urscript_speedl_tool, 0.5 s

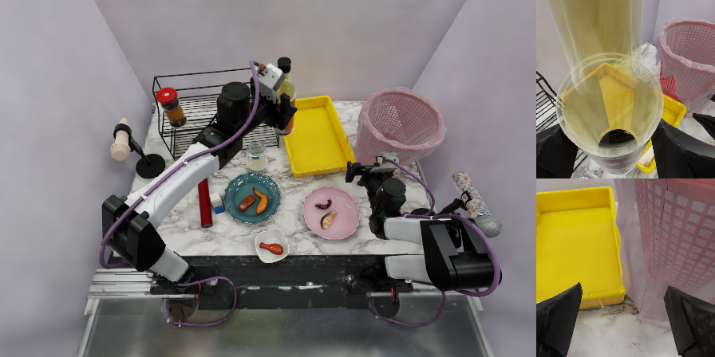R 324 724 473, -4 3 100, 100 1 4, 88. L 44 498 523, 67 7 74, 74 0 -67, 65. Camera 852, 0 87 49, 100 0 0

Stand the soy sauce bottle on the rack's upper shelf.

speedl(in_tool([0.000, 0.000, 0.000, 0.00, 0.00, 0.00]), a=5) # right
rq_move(0) # right
speedl(in_tool([0.001, 0.001, -0.001, 0.00, 0.00, 0.00]), a=5) # left
rq_move(186) # left
